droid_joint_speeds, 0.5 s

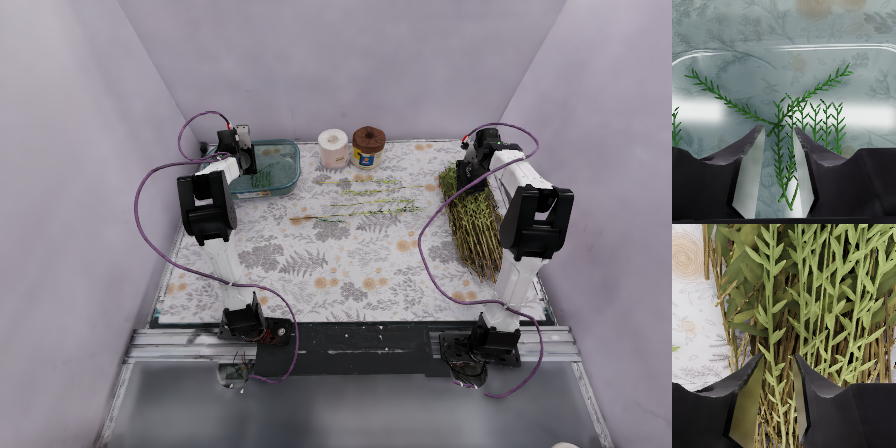R joints -1 124 102 -46 -3 -5, 480 -304 63, 39 4 -92, 9 -100 0, 25. L joints 15 123 87 -6 5 5, 541 436 58, 74 11 -66, 14 -99 0, 25. Camera -145 41 850, 51 7 -86, 9 -100 -3

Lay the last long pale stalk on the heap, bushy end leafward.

[0.00, -0.14, 0.25, -0.37, 0.03, 0.04, 0.72, -0.03, -0.17, 0.31, -0.48, -0.01, -0.01, 0.72]
